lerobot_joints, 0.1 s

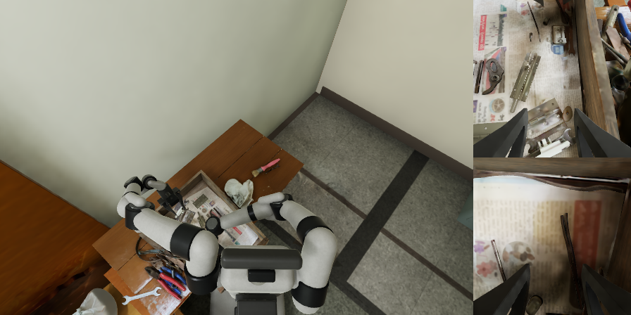R joints -44 -14 -103 -82 -40 -38 -78, 87 153 33, -17 -21 -96, -77 64 0, 46. L joints -58 53 -89 -45 38 -78 -93, 280 327 147, -51 -48 -71, -68 73 0, 41. Camera -95 44 1244, 51 2 -86, 2 -100 -1
{"right_j1.pos": -43.5, "right_j2.pos": -14.3, "right_j3.pos": -103.1, "right_j4.pos": -81.7, "right_j5.pos": -40.1, "right_j6.pos": -38.1, "right_j7.pos": -78.3, "right_grip.pos": 51, "left_j1.pos": -58.3, "left_j2.pos": 53.2, "left_j3.pos": -89.5, "left_j4.pos": -45.3, "left_j5.pos": 38.0, "left_j6.pos": -77.8, "left_j7.pos": -92.9, "left_grip.pos": 45}

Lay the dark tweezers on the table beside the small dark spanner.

{"right_j1.pos": -42.7, "right_j2.pos": -14.3, "right_j3.pos": -103.6, "right_j4.pos": -81.0, "right_j5.pos": -40.9, "right_j6.pos": -38.0, "right_j7.pos": -77.5, "right_grip.pos": 52, "left_j1.pos": -58.3, "left_j2.pos": 53.2, "left_j3.pos": -89.5, "left_j4.pos": -45.3, "left_j5.pos": 38.0, "left_j6.pos": -77.8, "left_j7.pos": -92.9, "left_grip.pos": 47}
